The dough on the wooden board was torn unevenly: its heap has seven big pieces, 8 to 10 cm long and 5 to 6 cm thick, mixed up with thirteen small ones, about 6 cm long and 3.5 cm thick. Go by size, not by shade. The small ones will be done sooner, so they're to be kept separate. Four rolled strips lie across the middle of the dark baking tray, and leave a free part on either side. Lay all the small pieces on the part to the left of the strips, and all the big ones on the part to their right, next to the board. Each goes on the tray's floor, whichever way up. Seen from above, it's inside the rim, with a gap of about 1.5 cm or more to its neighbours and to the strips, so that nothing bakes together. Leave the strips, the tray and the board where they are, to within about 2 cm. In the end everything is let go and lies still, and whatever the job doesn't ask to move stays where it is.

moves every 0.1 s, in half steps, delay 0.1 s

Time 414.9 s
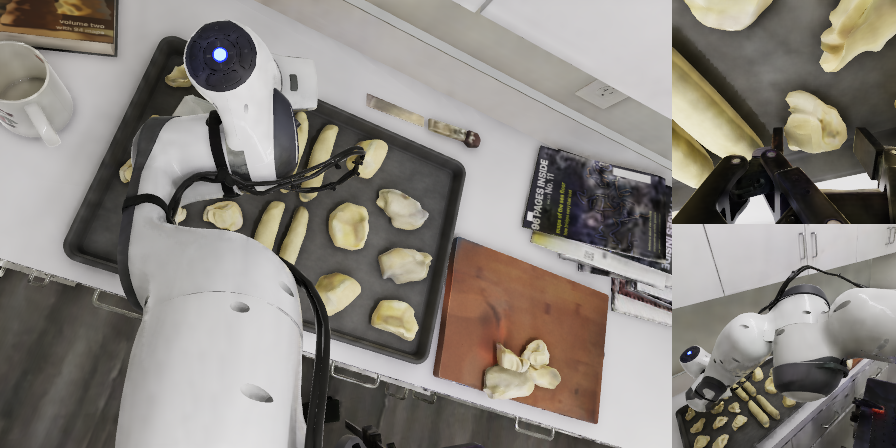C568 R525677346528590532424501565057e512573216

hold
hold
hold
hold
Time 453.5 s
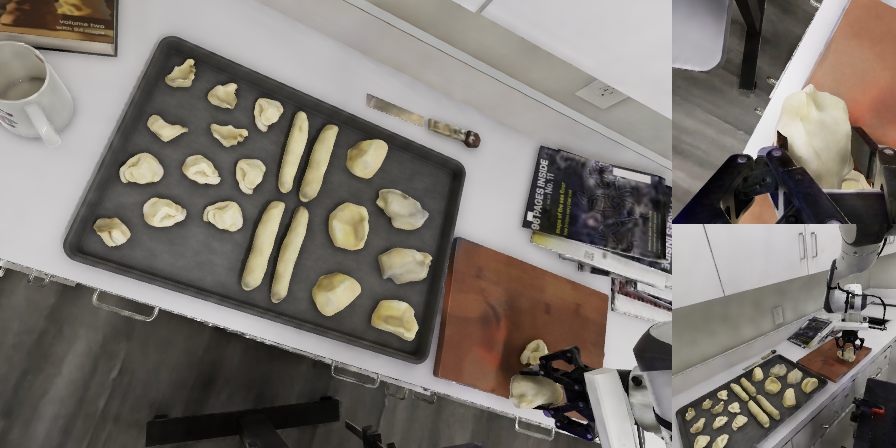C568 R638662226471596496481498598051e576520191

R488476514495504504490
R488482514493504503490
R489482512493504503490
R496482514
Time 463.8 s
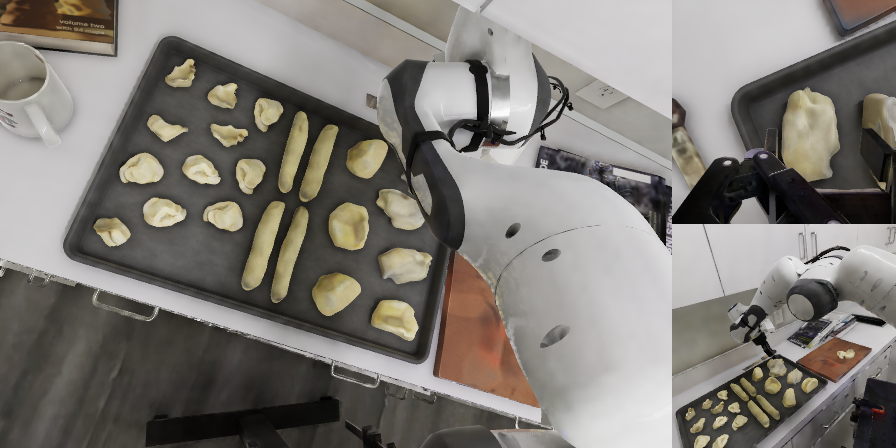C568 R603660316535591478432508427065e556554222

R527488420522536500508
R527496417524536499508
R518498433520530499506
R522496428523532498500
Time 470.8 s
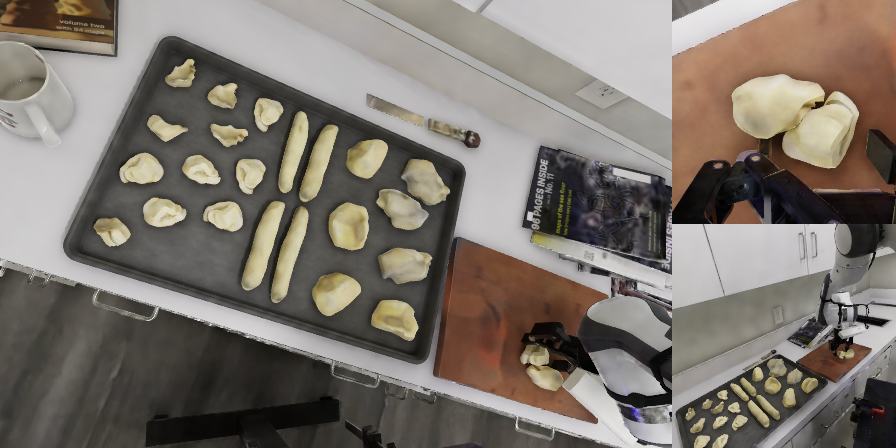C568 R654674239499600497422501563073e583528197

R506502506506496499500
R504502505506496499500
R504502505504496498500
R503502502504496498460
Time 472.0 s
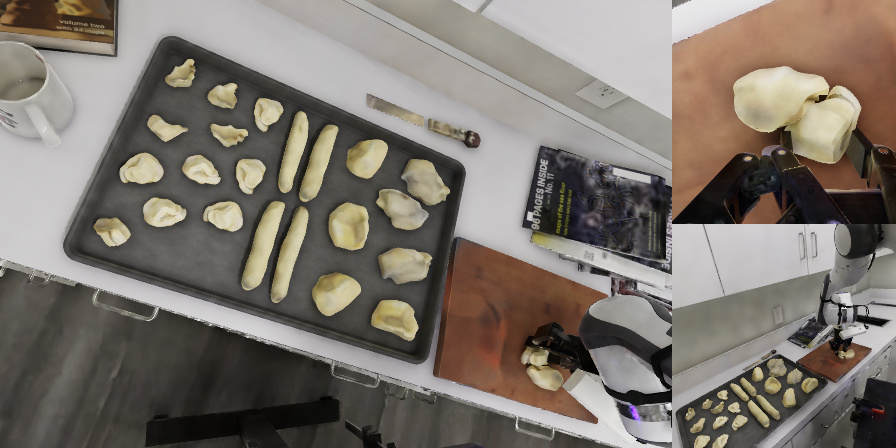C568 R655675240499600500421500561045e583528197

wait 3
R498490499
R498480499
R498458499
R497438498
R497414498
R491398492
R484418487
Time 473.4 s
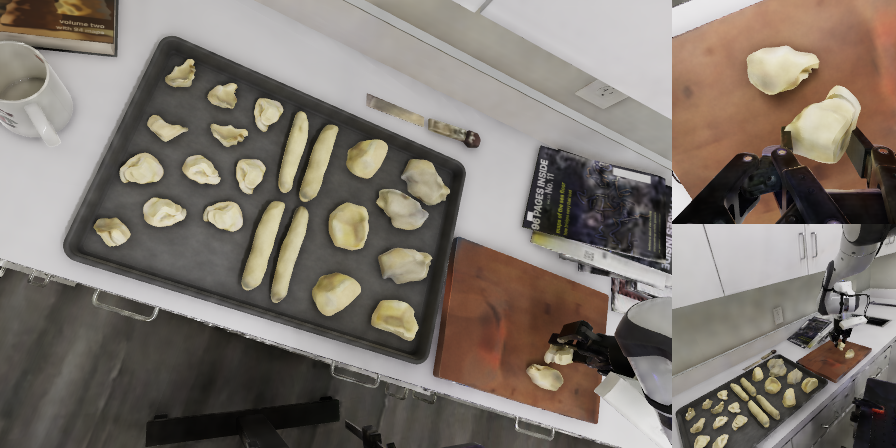C568 R657662242501600502420499560045e580522191

R486488486493506503490
R489486491496504502490
R492486494
R496490495
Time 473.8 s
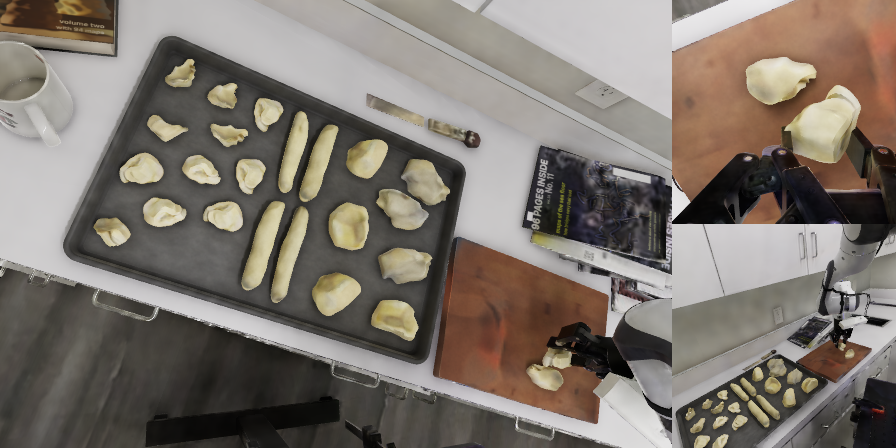C568 R655661241500600500421500561045e579521190

R499496497
hold
hold
R502504501
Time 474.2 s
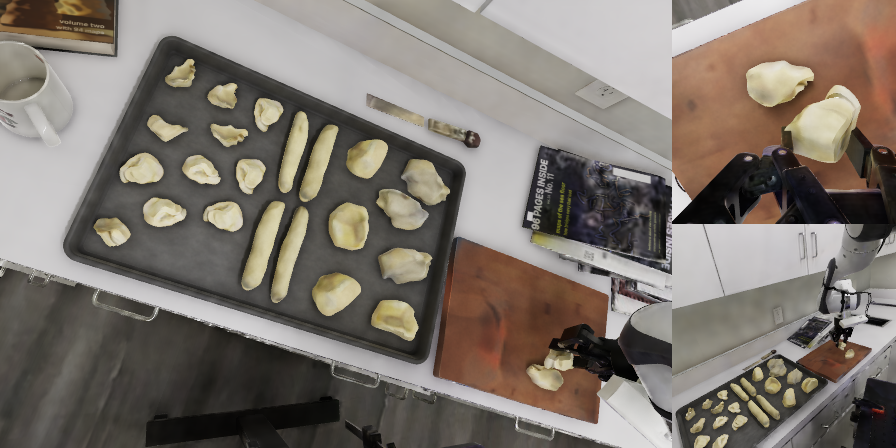C568 R655660240499600500421500562044e578520189

R502504501
R502502501
R502502501
R502502501
R502502501
R502502501
R502502501
R502502501
R502502501
R502502501
R502502501
R502502501
R474496509500494500490
R446490517500488500490
R437488518500488500490
R421486522503486499490
R412484521503486499490
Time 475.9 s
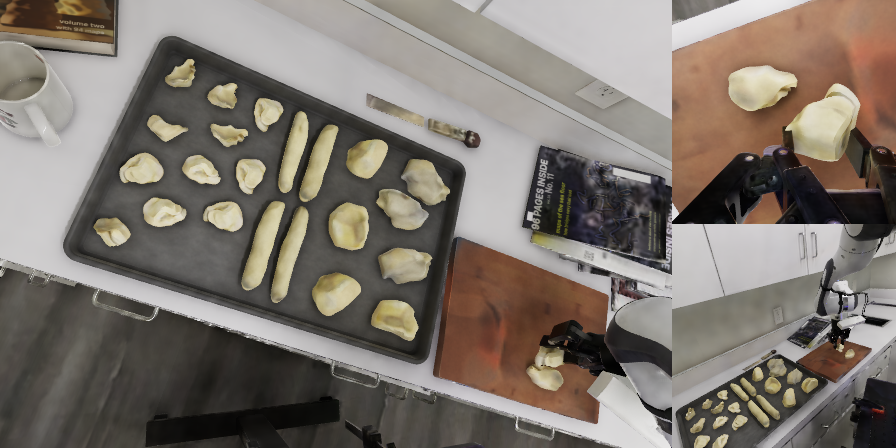C568 R648660243499600498417500556043e576519189

R405486521504484498490
R422486516506488499490
R420488516506486499490
R418488515506486499490
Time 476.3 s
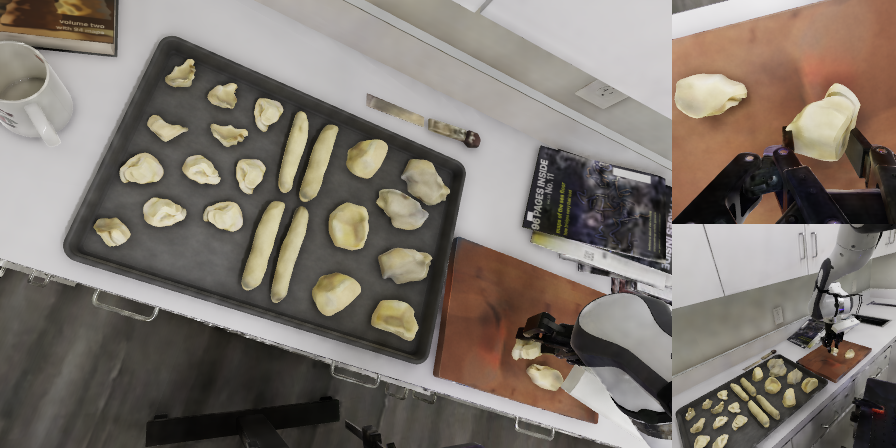C568 R635660246499600498413500549043e571517187

R410488517506484499490
R422488516506488499490
R420488516506488499490
R418488518506486499490
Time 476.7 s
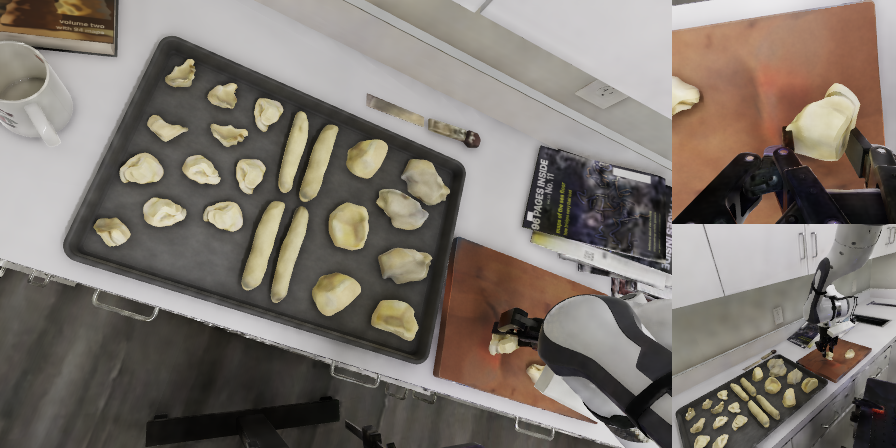C568 R623660249499600498409500541043e568515185

R410490519506484499490
R425490515506488499490
R422490516506488499490
R420490516503486499466
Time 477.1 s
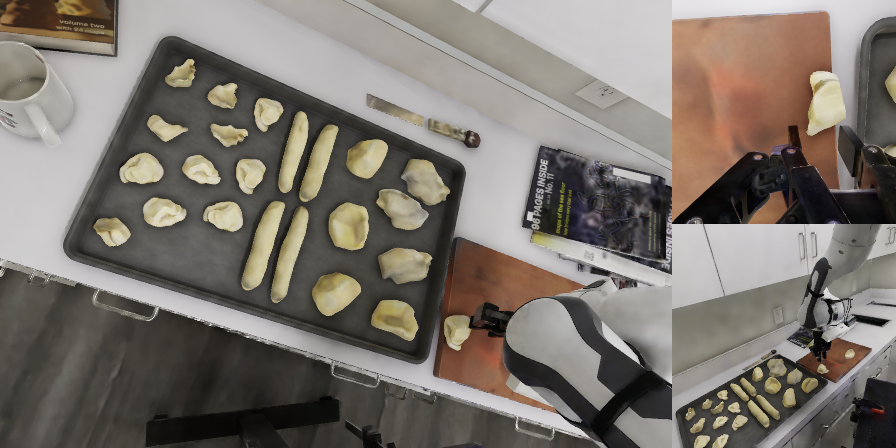C568 R611660252499600498406500533026e565513184

R411490518503484499474
R500500500500500500481
R500500500500500500491
R518500495
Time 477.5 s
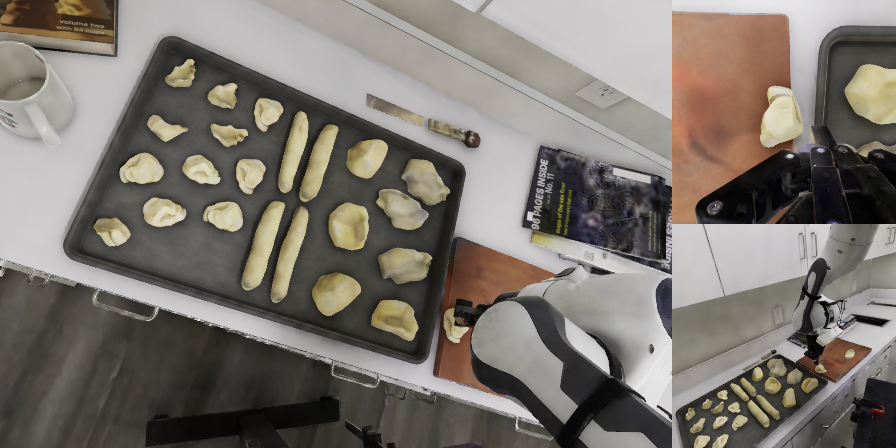C568 R604660254499600497404500529000e563513183

R510500499
R504500501
R504500501
R504500501500500500540
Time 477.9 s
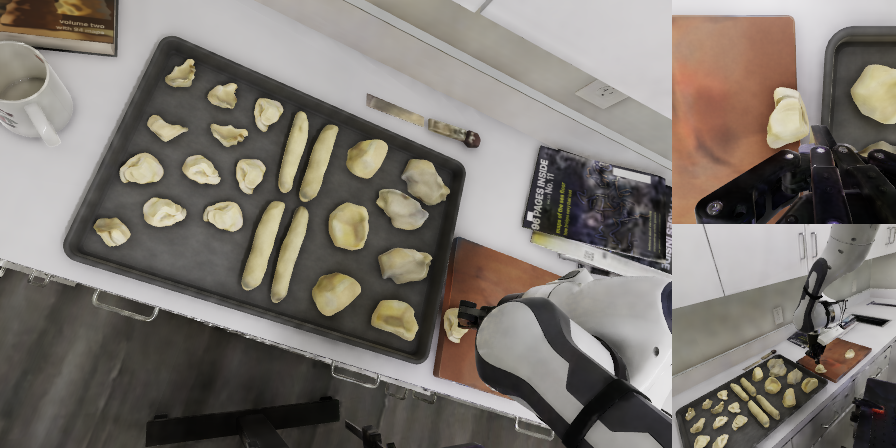C568 R605660254499600497404500529000e563513183

R504500501500500500540
R504500501500500500540
R504500501500500500540
R504500501500500500540
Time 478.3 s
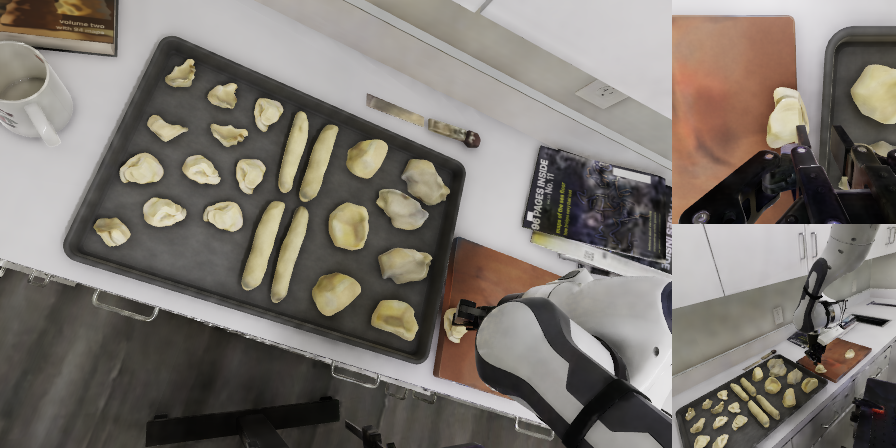C568 R605660254499600497404500529032e563513183

R504500501500500500531
R504500501500500500521
R504500501500498500512
hold
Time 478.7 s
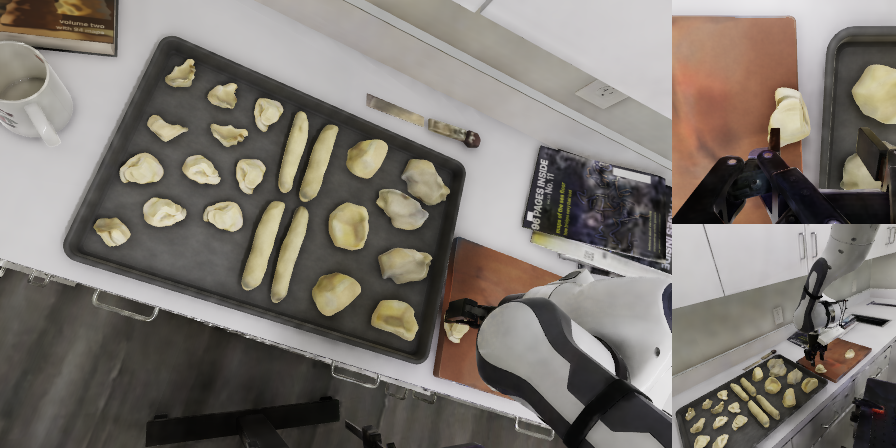C568 R605660253499600497404500529063e563513183

hold
hold
hold
hold
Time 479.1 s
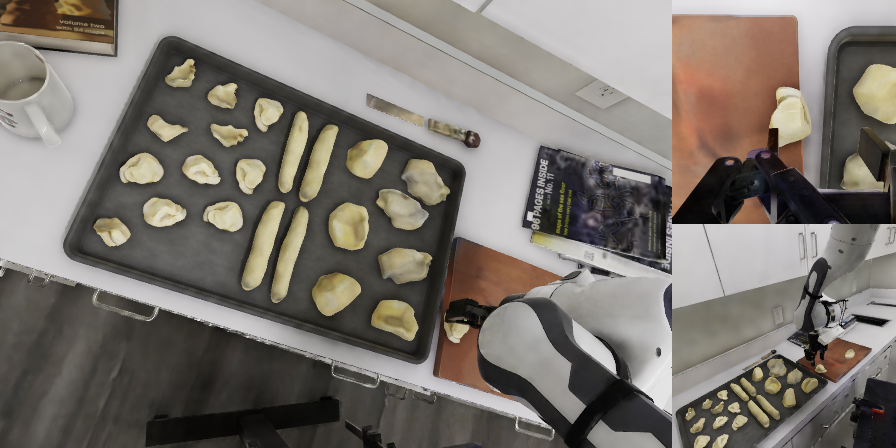C568 R605660254500600497404500529063e563513183

hold
hold
hold
R508504503494504491500
R516508506488508482500
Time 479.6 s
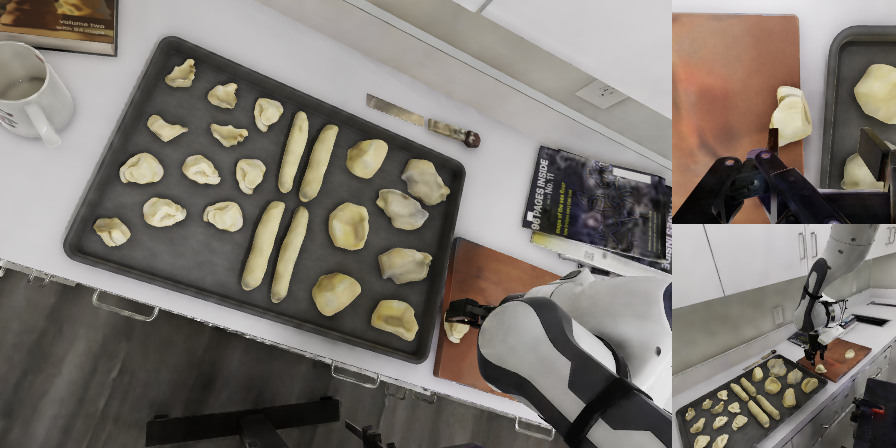C568 R606660254500600497404501528063e563513184

R522516507483512474500
R521526509481514471500
R516546506486512478500
R513562502490510486500
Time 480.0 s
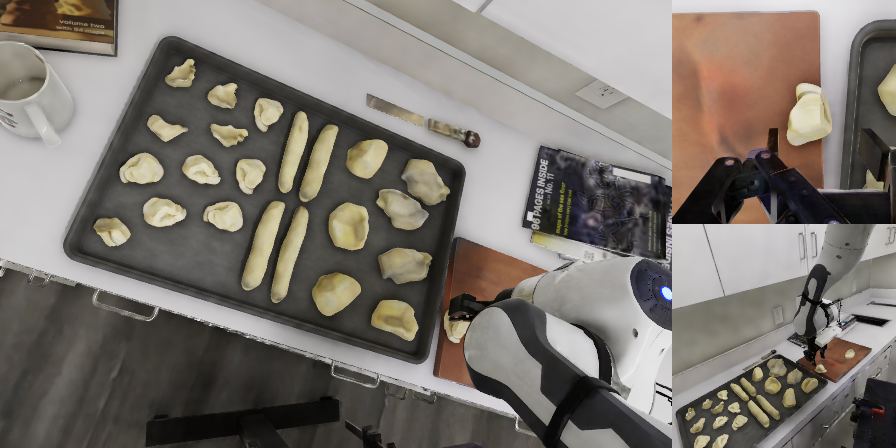C568 R609663254512599489406514530063e562516188

R514564497496508492500
R513560499499506494500
R508548503502508497500
R503536507504508498500
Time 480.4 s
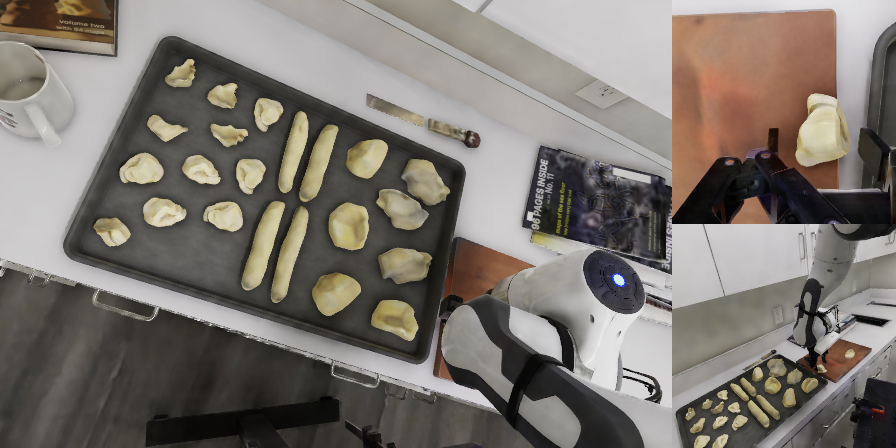C568 R612671252515598485406519529063e560520195

R496522509504508501500
R492510512504506501500
R492504512506506502500
R491502511506506502500
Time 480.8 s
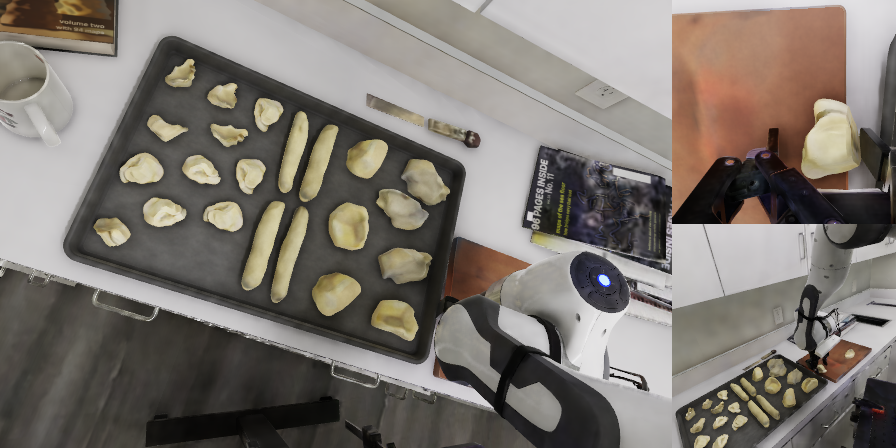C568 R613674252516598485407520530063e561522198

R491502511506506502500
R491502511506506502500
R490502508504504501460
R493500503503504499460
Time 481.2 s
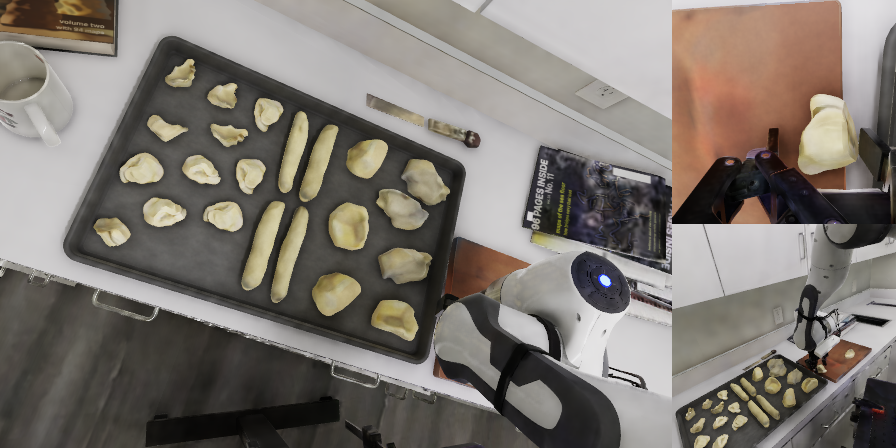C568 R612674253515598486407518531060e561522198

R496500499501502498460
R497500498500502500460
R498500496500502500461
R498500496500500500461
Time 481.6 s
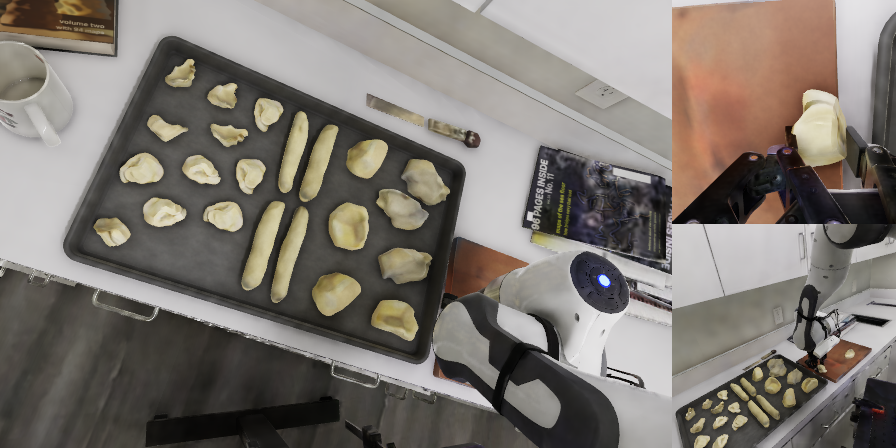C568 R612674254515598487407518532039e561522198

R498500496500500500461
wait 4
R497488501
R494478501
R492456504
R488434507
R487410506
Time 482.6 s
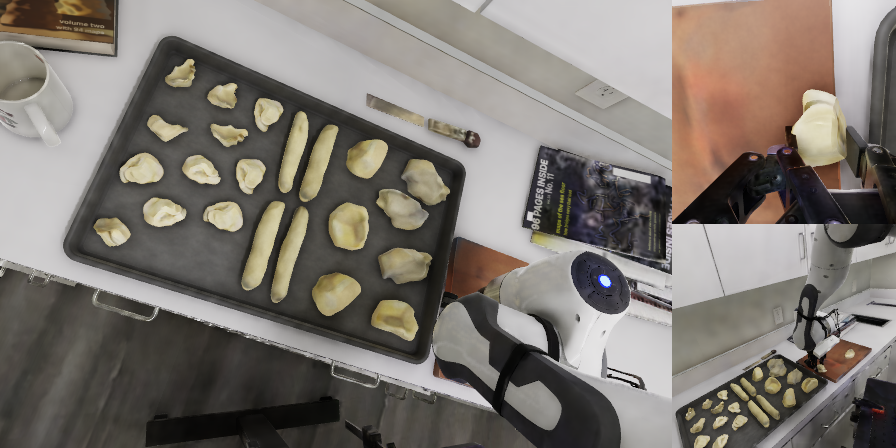C568 R611672255515598488407518533039e560521196

R486394503
R489414498
R494440491
R497466486
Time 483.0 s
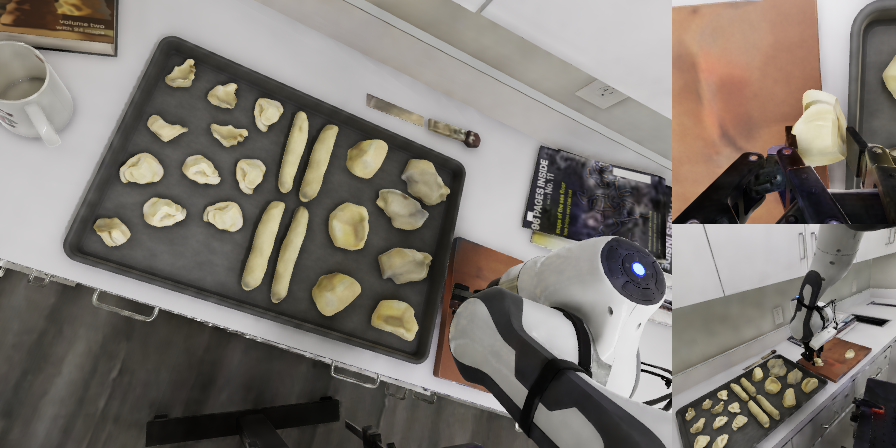C568 R609661257514598489407517533039e559516190

R501482484
R503488485494500498490
R503488488
R503488492
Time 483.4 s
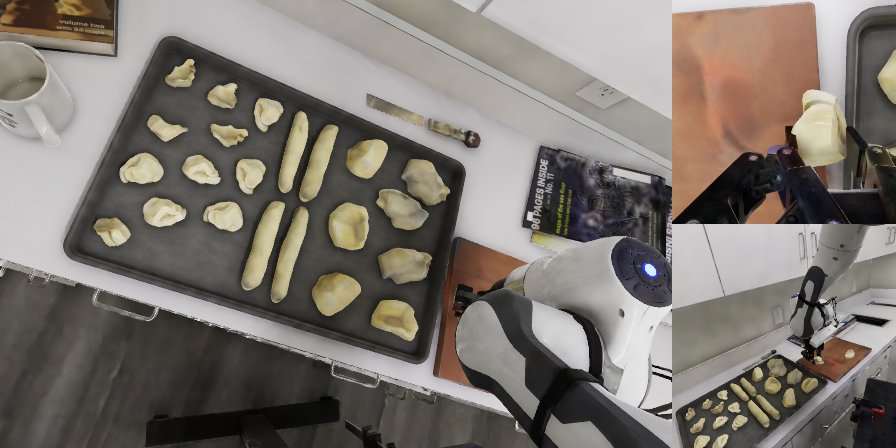C568 R609660256515598487407518533039e560515188

R501488496
R500492500
R500496500
hold
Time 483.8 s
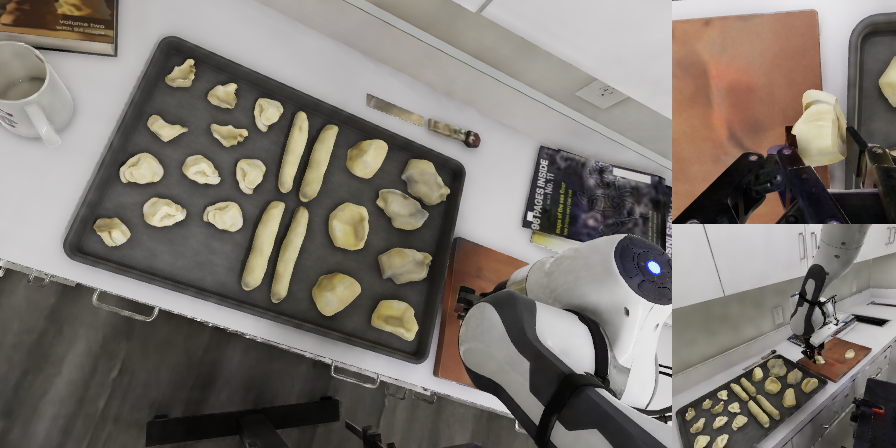C568 R609658255515598487407518533039e559515187

hold
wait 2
R471500507502498501490
R442498514501496503490
R431498517
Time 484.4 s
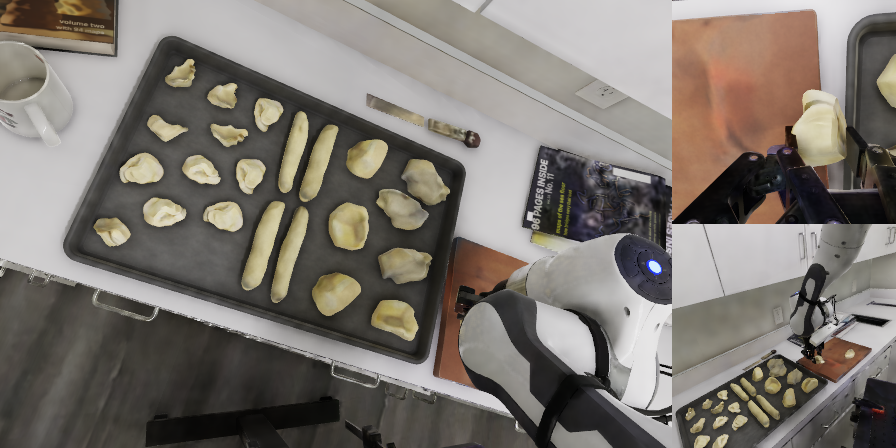C568 R607658256515598487407518532039e559514187

R416498518502496504490
R410500519504496505490
R404500518504496508490
R423500514504496505490
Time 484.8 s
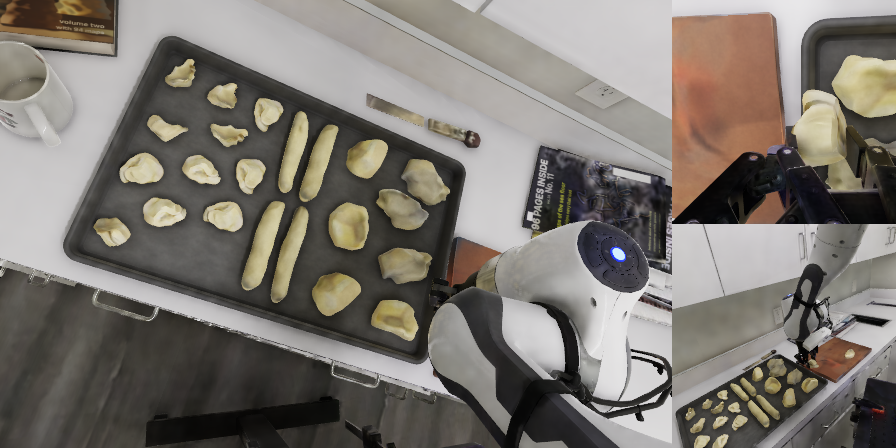C568 R594659259514598488406517530039e556514186

R421500514504498508490
R417502517504498508490
R406502519504498508490
R420502516504498508490
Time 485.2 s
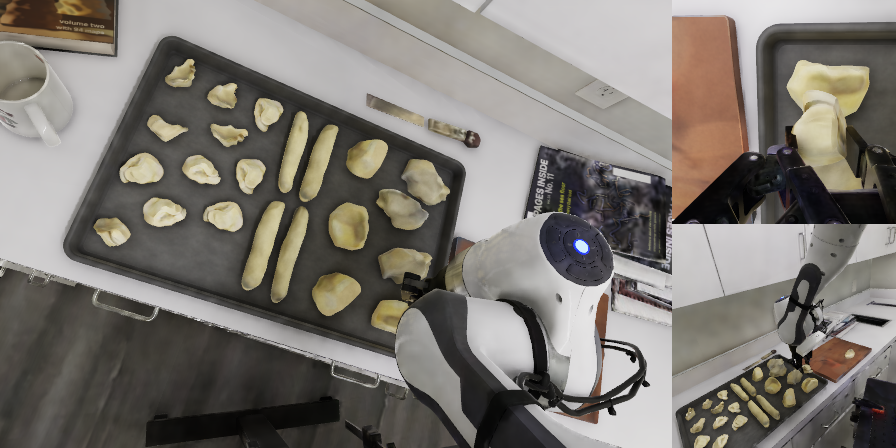C568 R583659261513599489405515527039e553513185

R417504517504498508490
R414504517504498508490
R406504519506498509490
R421504517504500508490
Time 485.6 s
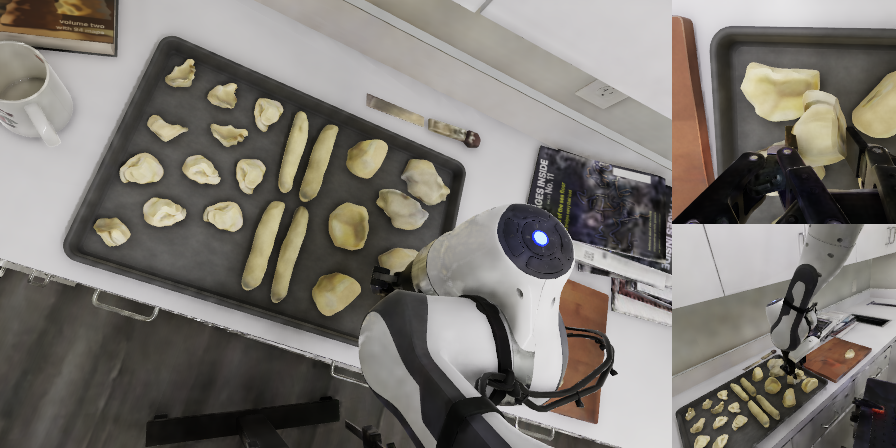C568 R571659264511599490404514525039e551513185

R419504521504500508490
R417504524506498509490
R406504529506498509490
R421502529507498507490
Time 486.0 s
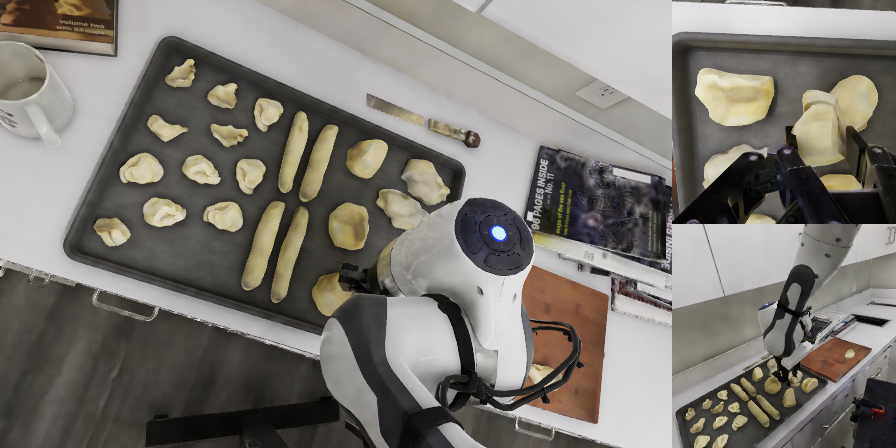C568 R559659265509599491403511524039e548513185

R418504532507498507490
R416506536507498507490
R407508539507498507490
R423510536506500506490
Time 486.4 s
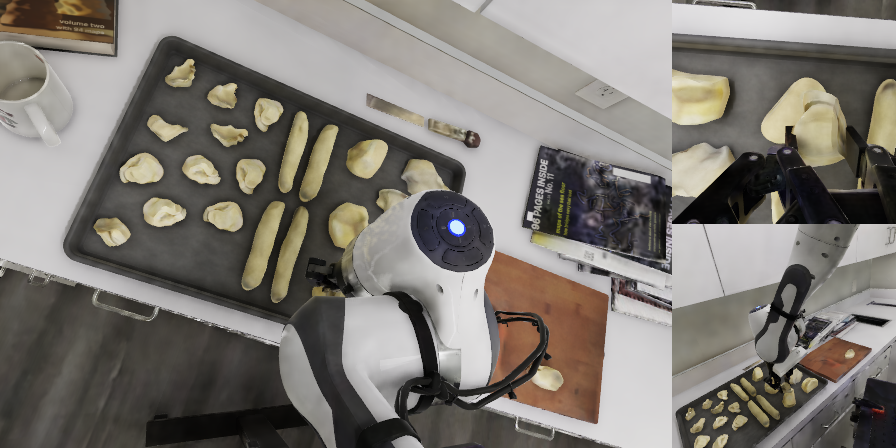C568 R547658267507600493403509521039e546513184

R419514535506500506490
R415518537506500506490
R406520541506498506490
R420520538506498506490
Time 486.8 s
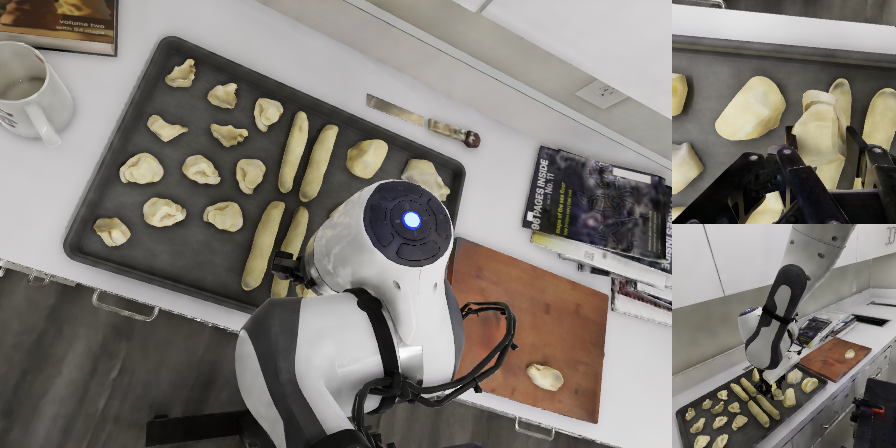C568 R535658269506600495402507520039e543514185

R417522538506498506490
R416524540504498508490
R405524542504498508490
R421524539504500508490
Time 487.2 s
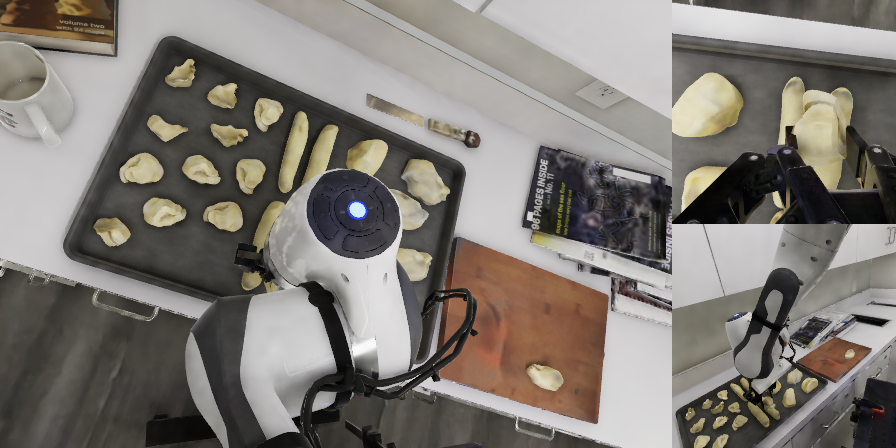C568 R524658272504600496402504517039e539516187

R420534538506500506490
R417546538506500506490
R417550538506500506490
R429566534503500507490
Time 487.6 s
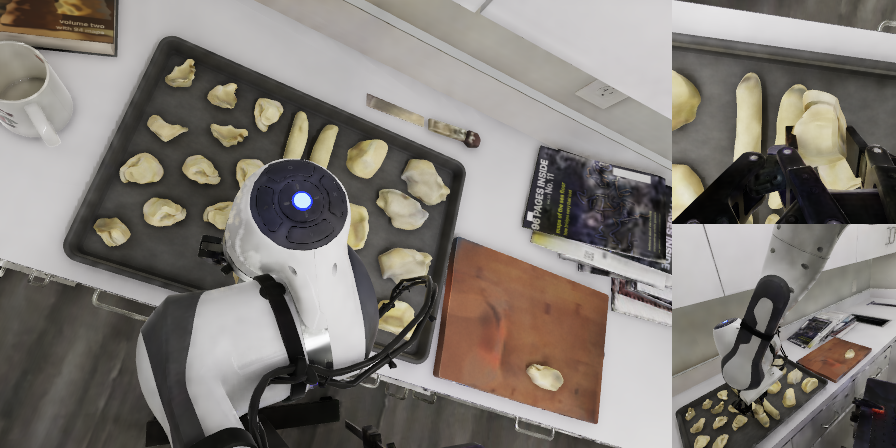C568 R513661275503600498401503516039e536519190

R446572531503500507490
R461574529
R473562526
R479554524
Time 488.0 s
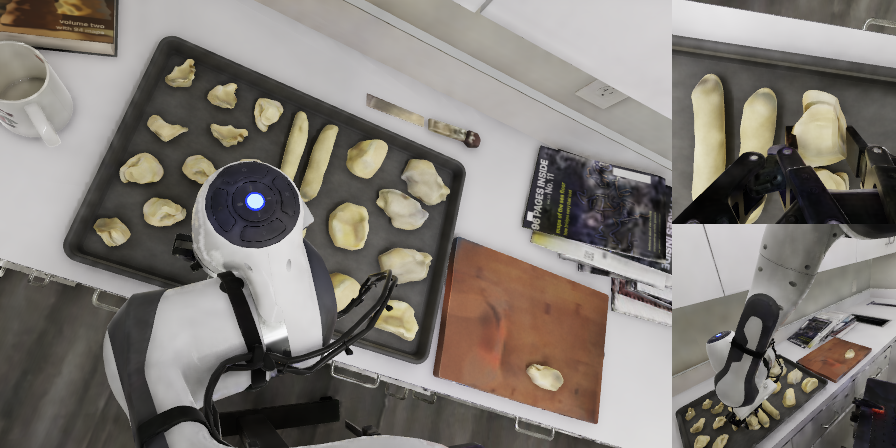C568 R508668276502600498401502515039e532523194

R483546522
R484542521502502504490
R485542519501502506490
R486540517503502507490
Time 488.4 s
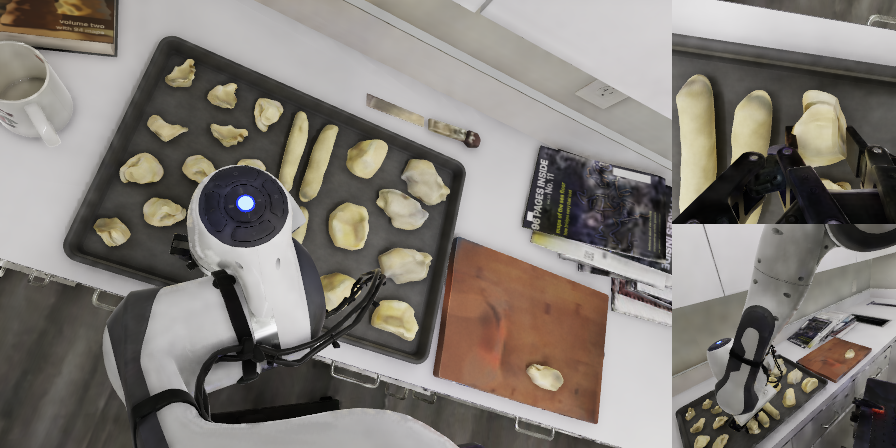C568 R508672276503600498401503515039e530526197

R484540516503502507490
R486540517503502507490
R487536516501502506490
R488530518501502506490
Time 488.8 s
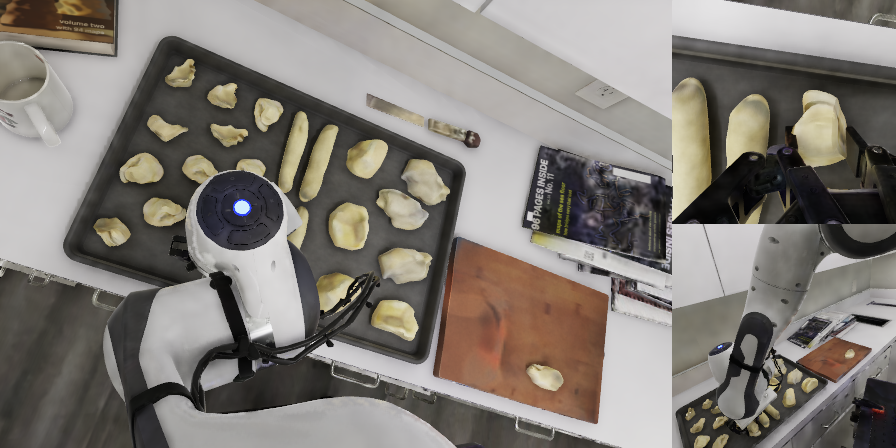C568 R507675276503600498401503515039e529527198

R488526518503502507490
R486522517503502507490
R487520516503502507490
R488518514501502506515
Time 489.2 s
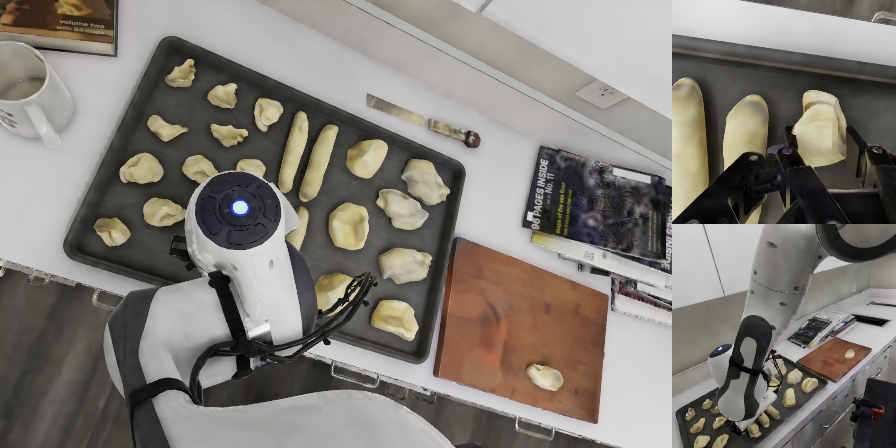C568 R507676277503600499401503515039e529528199

R488518514501502506515
R491518513501500506515
R495514511502498504509
R500510507
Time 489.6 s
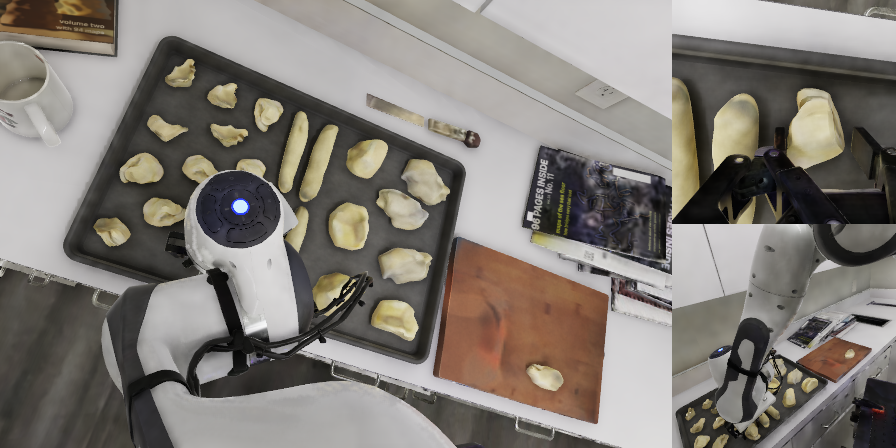C568 R506678278500600499401500517054e529529200

hold
hold
R499494497
R499494497
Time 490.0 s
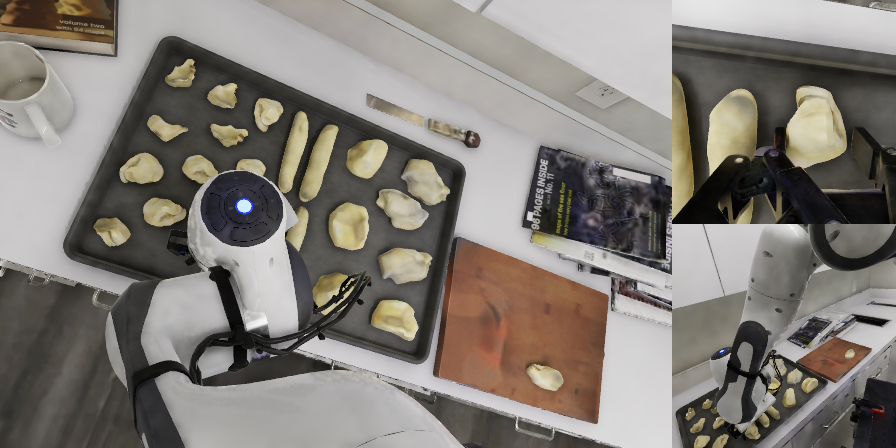C568 R506679279500600500401500516054e529530201

R499496497
R499496497
R499496497
R499496497
R501496496
R501496496
R501496496
R501496496
R501496496
R501498496
R502498494
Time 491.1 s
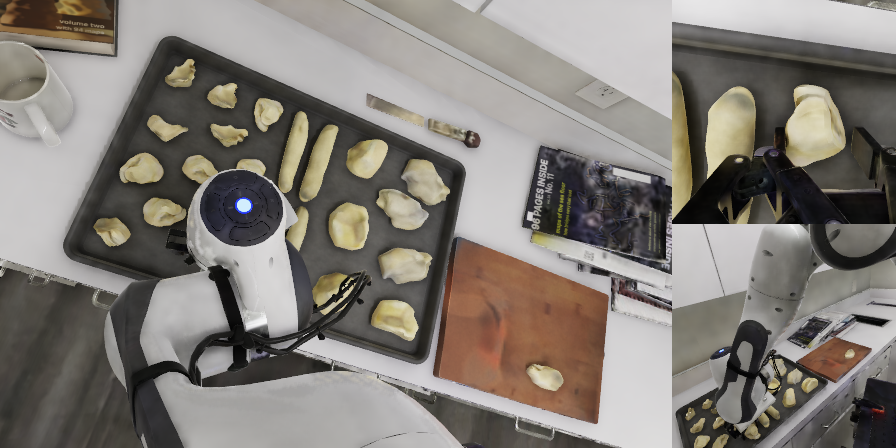C568 R505679279500600500401500516054e529530201

R502500494
R502500494
R501500496
hold
hold
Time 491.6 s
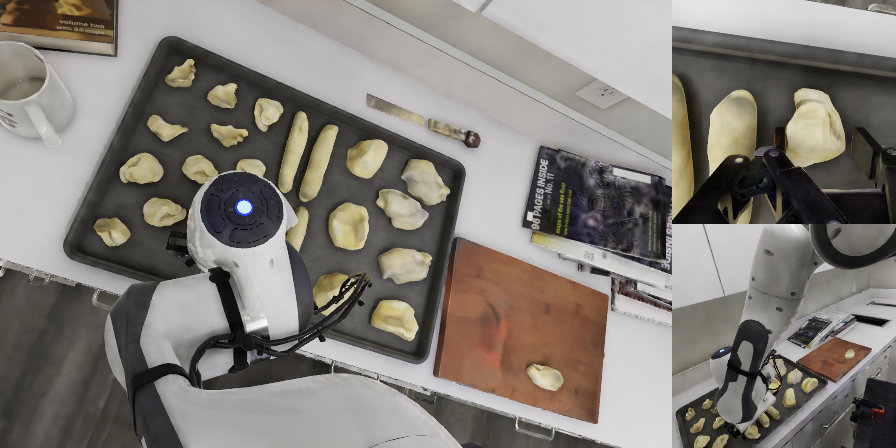C568 R506679278500600500401500515054e529529201

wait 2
R502486501
R502472501
R506444499
R509420497498502499500
R536418486497508498500
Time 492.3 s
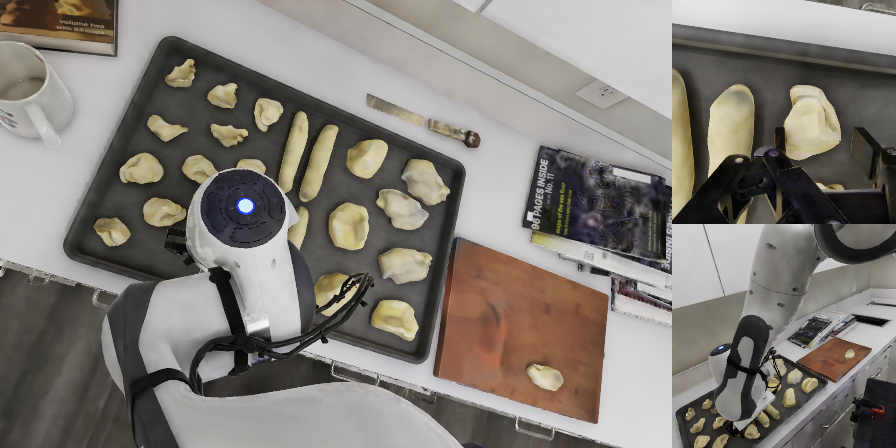C568 R505673279499600501401499516054e531527198

R562424476497514498500
R580438467497520498500
R590458462497524498513
R595474458497526498513
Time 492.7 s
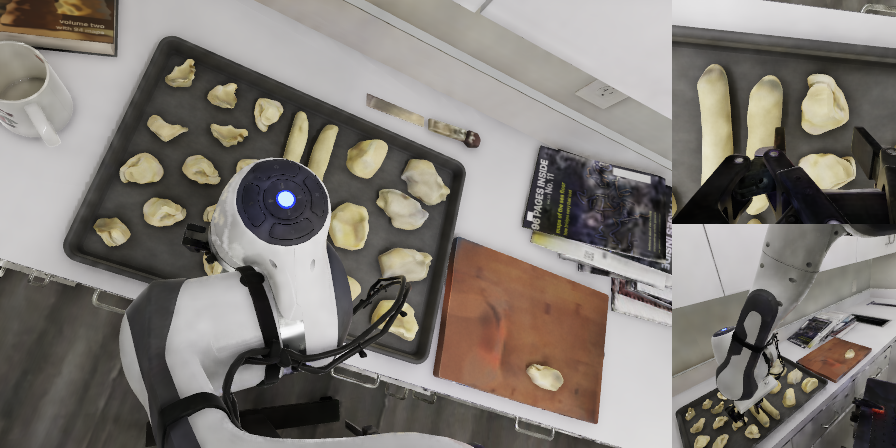C568 R514663277499600501402499522057e535520192

R597484459497528498510
R573490469497522498500
R573492474498522499500
R574492475501524498500
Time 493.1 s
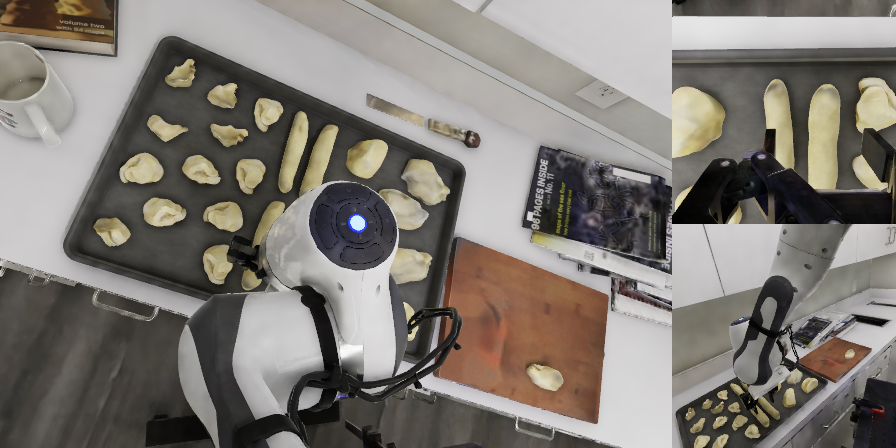C568 R526662271500600499405500532067e540516188

R587492474501526498500
R570492482503522499500
R573490481503522499500
R575490481503524499500
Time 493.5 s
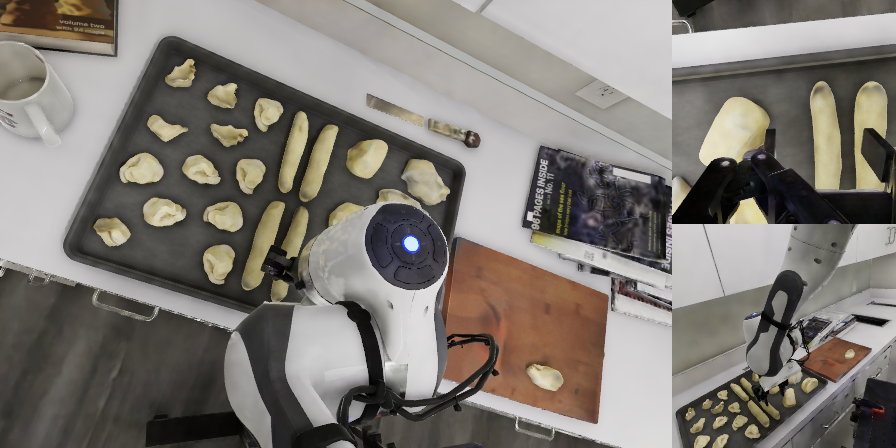C568 R537661267500600498409501541067e543514185

R587492478503526499500
R570492484503522499500
R573492484503522499500
R577490482503524499500
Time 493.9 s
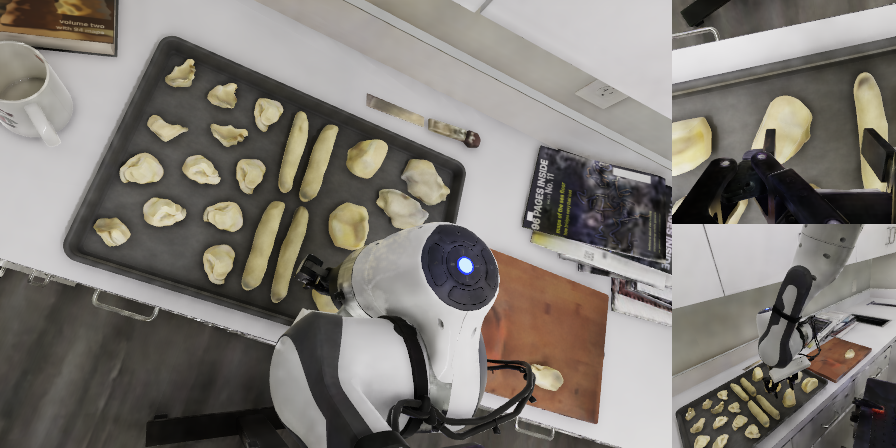C568 R548661263500600498413501549067e547512183

R588490479503526499500
R570492484503522499500
R572490486503522499500
R576490483504524498500
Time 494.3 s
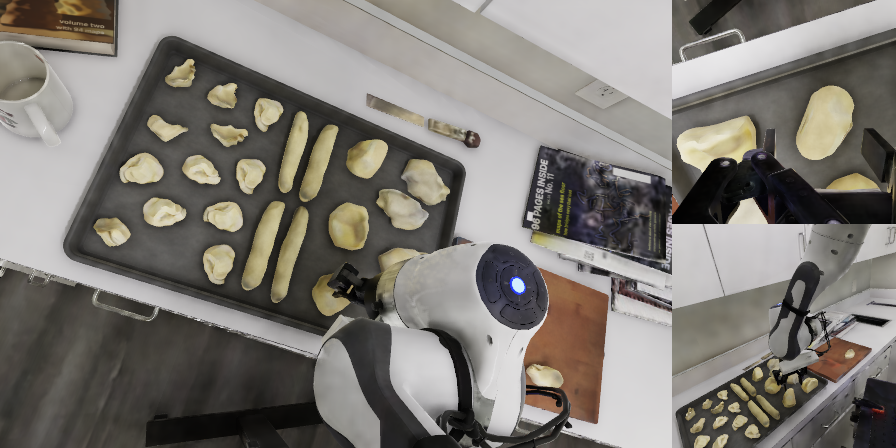C568 R559660260499600498418501558067e551511180

R587490481504526498500
R572492486504522498500
R577490486504522498500
R580490484504522498500
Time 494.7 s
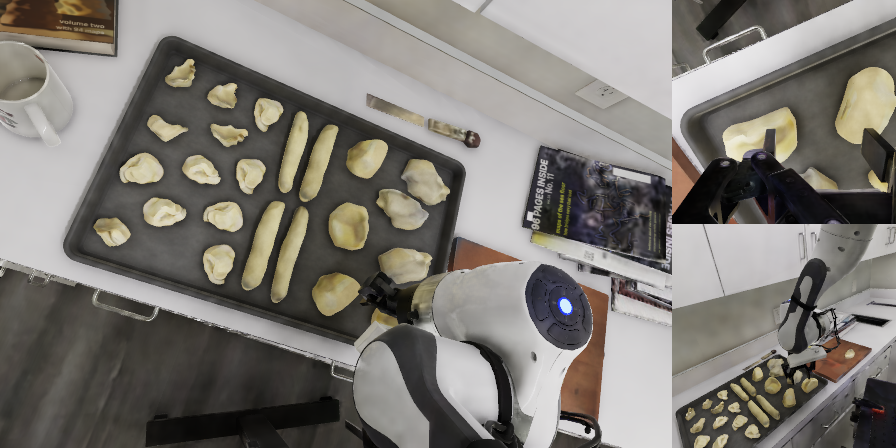C568 R570660256499600498425500566067e554510178

R592490482504524498500
R577492486502520497500
R579490486502520497500
R582490485502520497500
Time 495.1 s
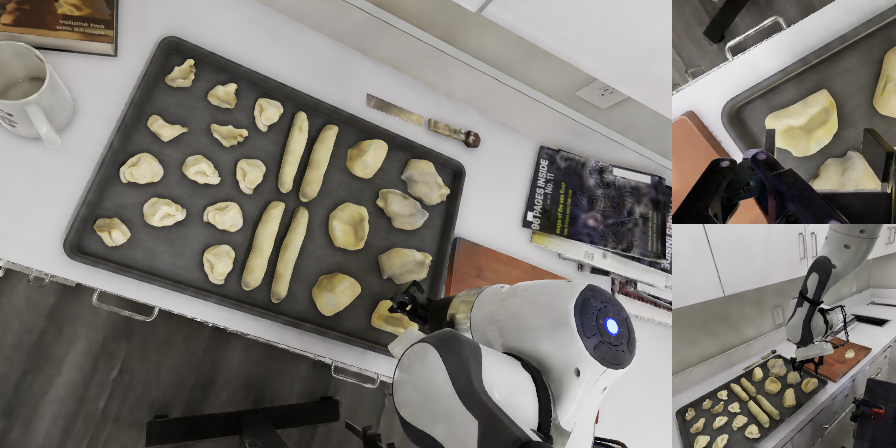C568 R581659252499600499432500573067e557510177

R594490481502522497500
R578490484501518498500
R580490484501518498500
R584490482501520498500
